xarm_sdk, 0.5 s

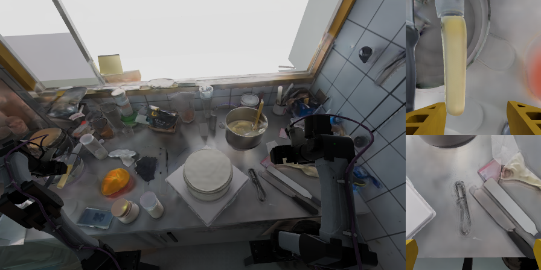R 267 -386 314, 47 1 -88, -1 -100 -1, 93. L 362 632 168, 27 1 -96, 8 -100 1, 47. Camera -75 -54 880, 65 -2 -76, -7 -100 -3
right.set_servo_cartesian([267.5, -386.4, 314.3, -179.2, -27.9, -1.1])
right.set_gripper_position(850)
left.set_servo_cartesian([362.3, 632.4, 168.1, 179.2, -15.6, 4.5])
left.set_gripper_position(430)

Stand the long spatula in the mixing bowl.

right.set_servo_cartesian([267.5, -386.4, 314.5, -179.2, -27.9, -1.1])
left.set_servo_cartesian([363.0, 633.1, 173.7, 179.5, -17.0, 3.6])
left.set_gripper_position(437)
